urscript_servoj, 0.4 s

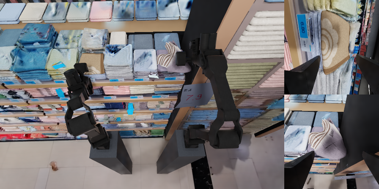R joints 1 69 72 -44 0 -1, 348 -222 285, 76 1 -65, 3 -100 2, 86. L joints 25 80 31 21 20 -81, 371 337 127, 89 4 -45, 44 4 90, 63. Camera -197 27 872, 50 -1 -87, -2 -100 0
servoj([0.0175, 1.2037, 1.2606, -0.7682, 0.0027, -0.0180]) # right
rq_move(1) # right
servoj([0.4394, 1.3931, 0.5360, 0.3657, 0.3497, -1.4076]) # left
rq_move(67) # left

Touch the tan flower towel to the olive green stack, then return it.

servoj([0.4279, 1.3033, 0.8077, -0.1775, 0.3021, -1.3596]) # left
rq_move(45) # left
